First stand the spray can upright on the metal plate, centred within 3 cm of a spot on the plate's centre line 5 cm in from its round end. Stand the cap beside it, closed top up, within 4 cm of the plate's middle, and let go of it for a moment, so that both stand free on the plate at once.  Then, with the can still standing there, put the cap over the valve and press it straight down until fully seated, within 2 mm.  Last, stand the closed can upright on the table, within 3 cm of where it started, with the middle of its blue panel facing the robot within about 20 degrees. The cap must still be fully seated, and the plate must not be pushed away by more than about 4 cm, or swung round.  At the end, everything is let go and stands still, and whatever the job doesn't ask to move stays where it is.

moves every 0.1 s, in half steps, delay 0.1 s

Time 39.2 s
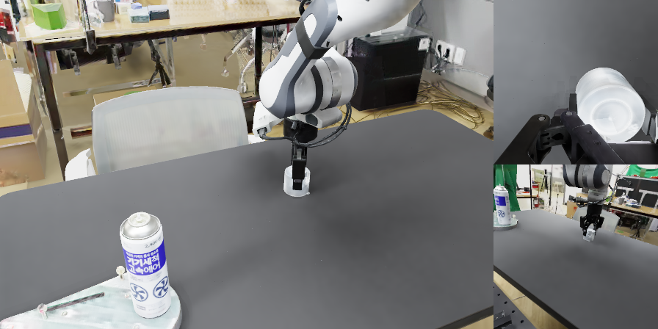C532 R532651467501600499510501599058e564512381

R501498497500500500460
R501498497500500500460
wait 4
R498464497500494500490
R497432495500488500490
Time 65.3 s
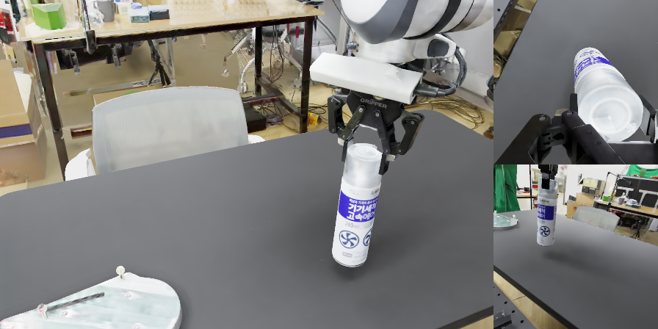C532 R551598398499600498420500560058e594475303

R600498518505500497490
R585496514
R586496516
R589498516504498495490
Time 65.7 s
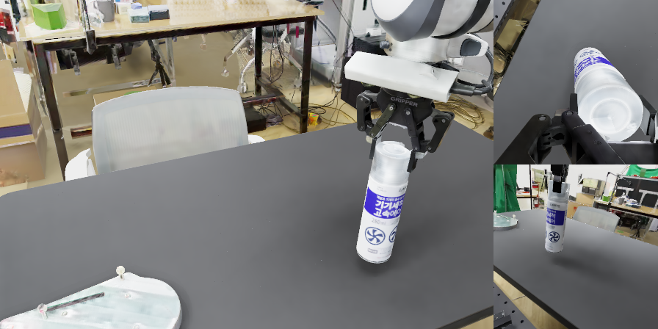C532 R563598401498600498420500560058e595475302

R600498518504498495490
R580498513
R580508513
R575516514
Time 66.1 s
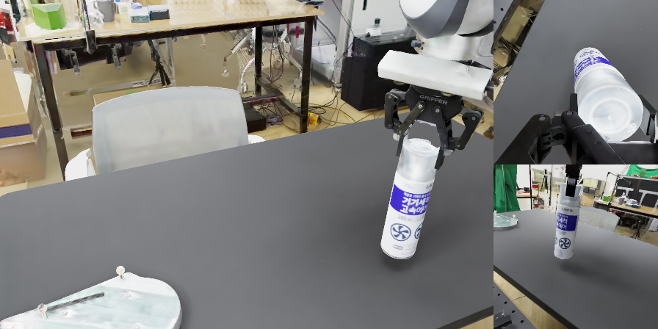C532 R574598404499600499420500560058e595476302

R572520513
R561532511
R547538509
R536540507
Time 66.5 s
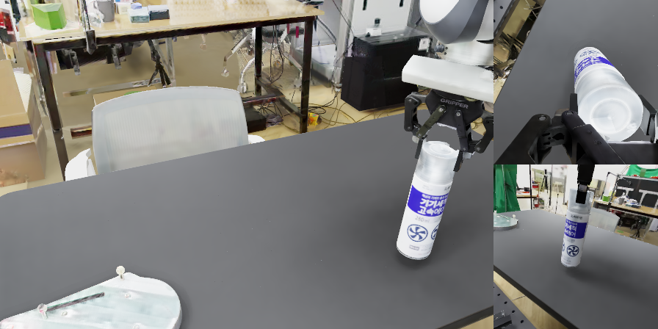C532 R582602405498600500420498560058e595475304

R528532505
R522528504
R519524504
R517522503
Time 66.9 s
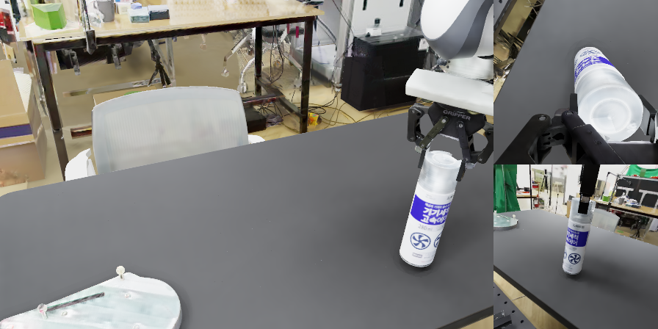C532 R583606406499600500420499560058e594475308

R516516501
R516516501
R516518501
R514520500
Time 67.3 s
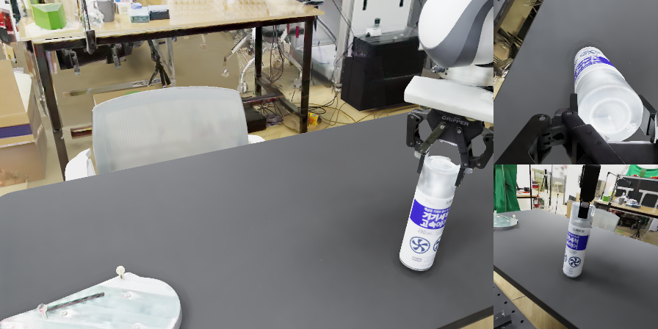C532 R583608406499600500420499560058e594474310

R514518500
R514512500
R513506501
R513504498
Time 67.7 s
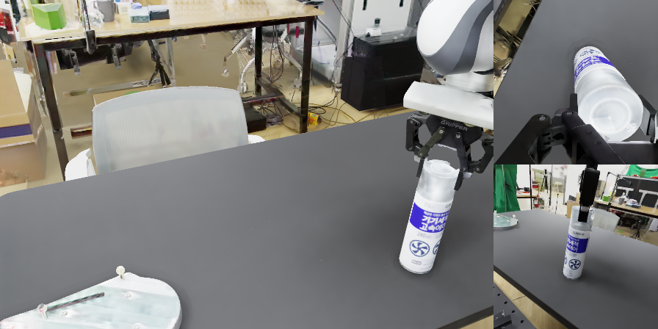C532 R583610406499600500420499560058e593474312

R513504498
R513504498
R511504498
R508504497
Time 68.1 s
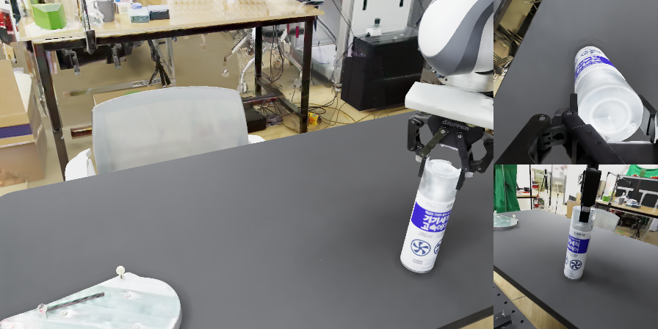C532 R585610406500600500420500560058e593474312

R502504496
R499504496
R498504497
R498504497
R499504496
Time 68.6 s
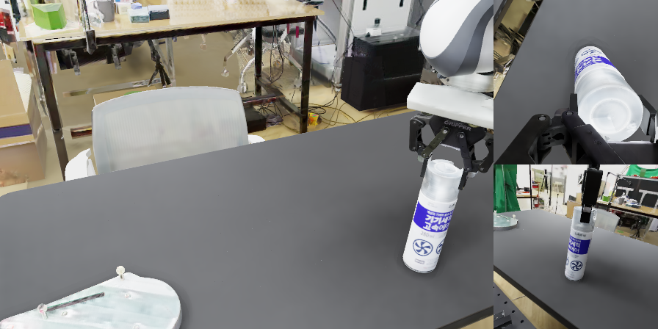C532 R585610406501600500420500559058e593474312

R501504497
R501504497
R501504497
R501504497
R501504497
R501504497500502500531
R501504497500502500531
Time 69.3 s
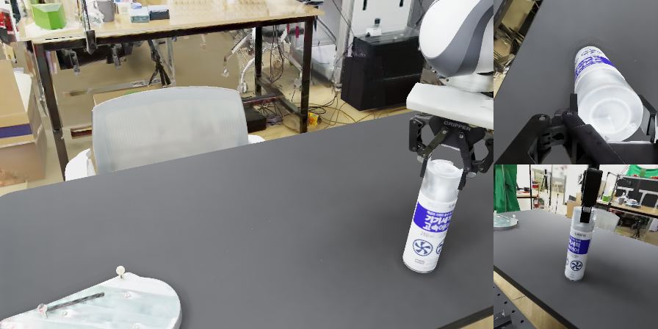C532 R585610406501600501419500559058e593474312

R501504497500502500531
R498500501500502500523
R497490509503500501515
R495486511503500501506
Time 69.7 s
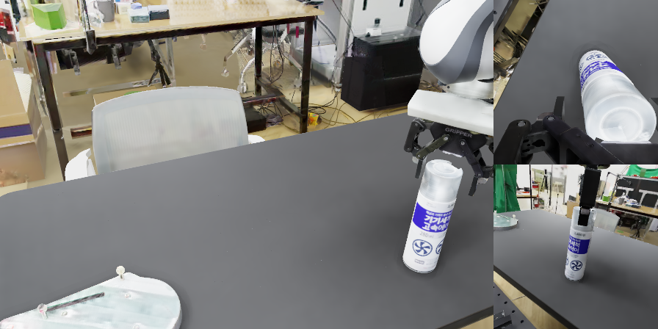C532 R586612404501600499420501560088e593474313

R495486511
R496486508
R496488505
R497492502
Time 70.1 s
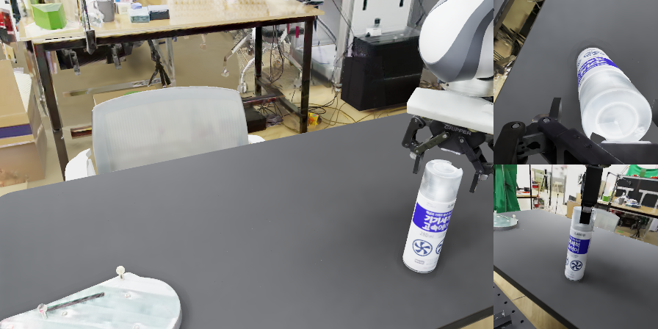C532 R585611406501600500420500560088e593474313

R496494498
R498496497
R497498495
R498466494
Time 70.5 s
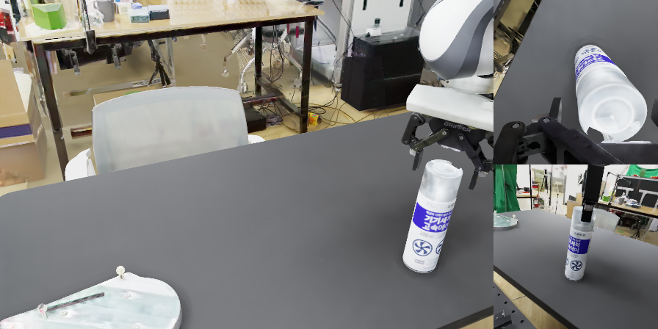C532 R585611406501600501420500560088e593474311

R497436495
R497390499
R500358500
R502388499
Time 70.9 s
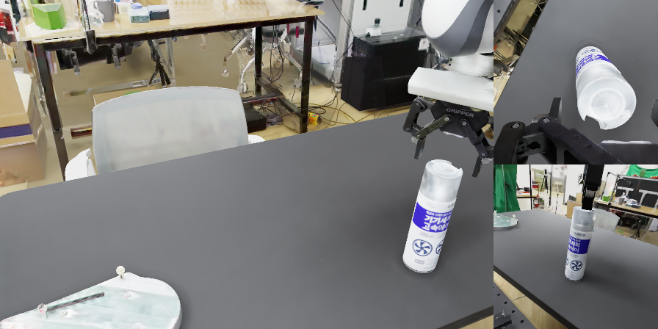C532 R585599406501600499420501560088e595475304

R502430496
R504476495
R505502497
R506510498
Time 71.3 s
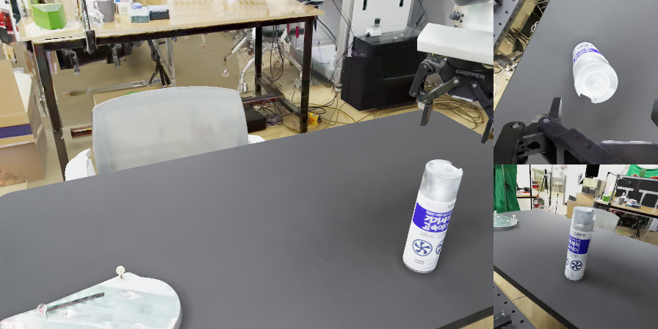C532 R584589406500600501420499560088e596477296

R506512498
R506512498
R504510499
R504508502
R502504503
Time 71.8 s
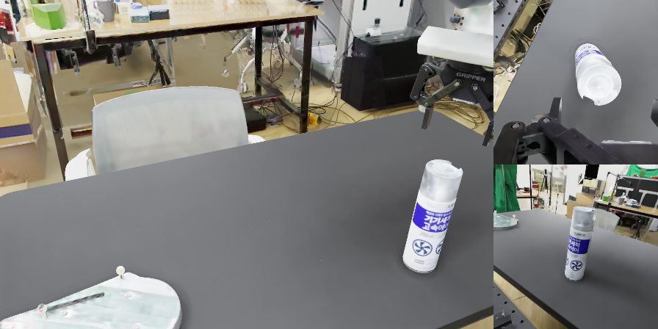C532 R585591405501600499420501560088e596477296

R501500504
R499498506
R499498506
R499498506
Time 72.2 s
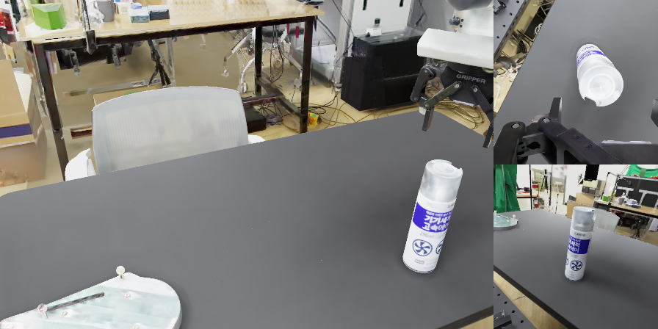C532 R585591405501600499420501560088e596477297

R501498504
hold
hold
hold
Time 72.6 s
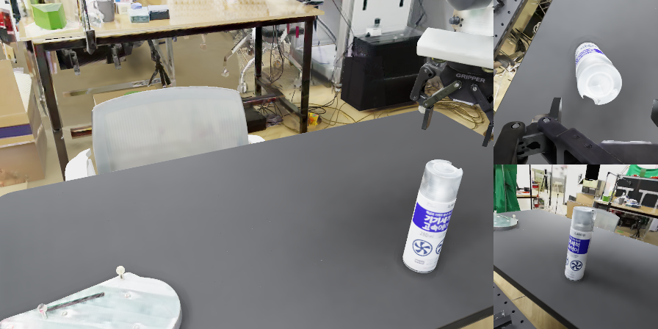C532 R585591406501600500420501560088e596477297

hold
hold
hold
hold
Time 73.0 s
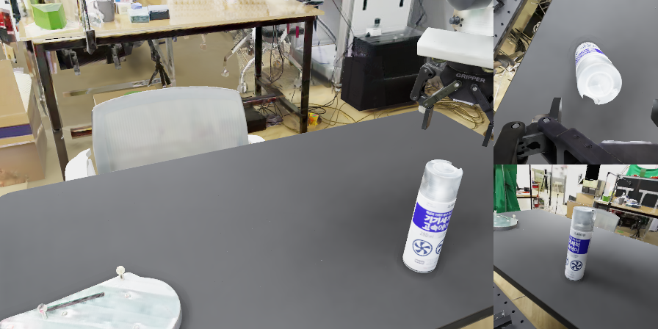C532 R585591406501600500420501560088e596477297

hold
hold
hold
hold
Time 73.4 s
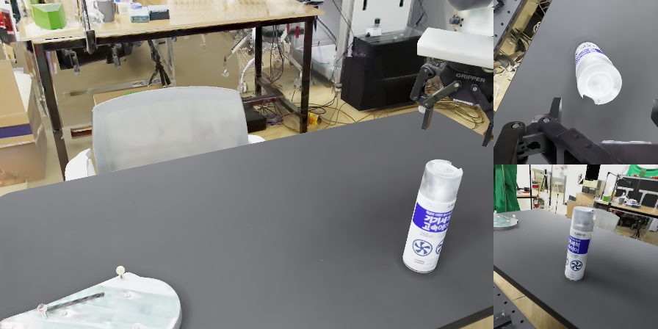C532 R585591406501600500420501560088e596477297

hold
hold
hold
hold
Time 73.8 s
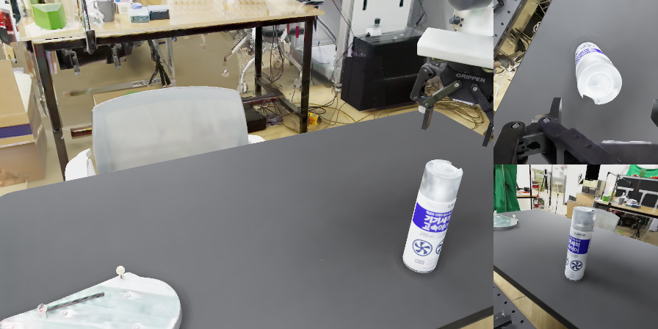C532 R585591406501600500420501560088e596477297

done
